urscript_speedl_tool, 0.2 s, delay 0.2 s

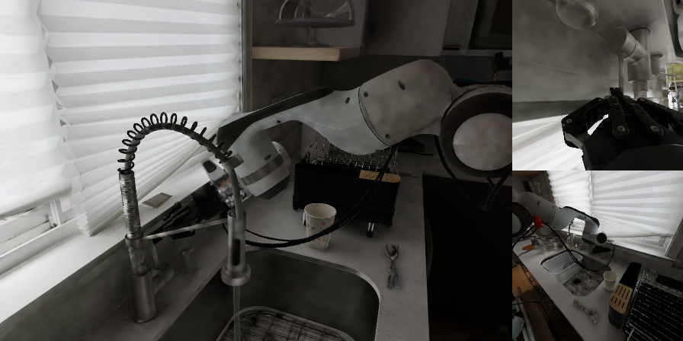R -221 410 652, -82 46 -34, 38 -1 -93, 1. Camera 557, 0 36 93, 100 0 0

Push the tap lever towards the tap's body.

speedl(in_tool([0.000, 0.002, 0.000, 0.00, 0.00, 0.00]), a=5)
rq_move(255)
